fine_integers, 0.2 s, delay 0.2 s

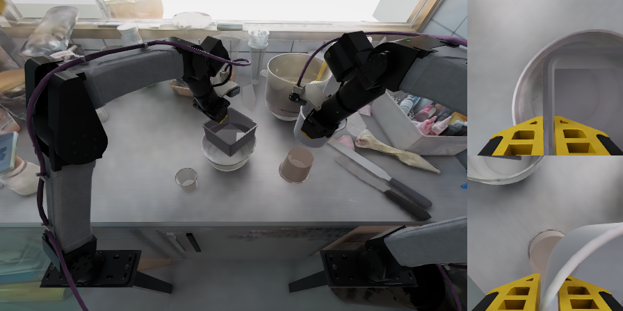R 294 -199 206, 29 27 -92, 78 -62 7, 8. L 401 41 152, 25 -27 -93, -69 -72 2, 3. Camera -75 1 568, 61 -1 -79, 0 -100 1
29360,-19894,20622,-26597,-13110,-5905,820,40142,4099,15179,27276,-10847,5132,291

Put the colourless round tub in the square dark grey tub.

29394,-19881,20687,-26593,-13110,-5934,266,40345,4253,12083,27117,-10828,5501,0
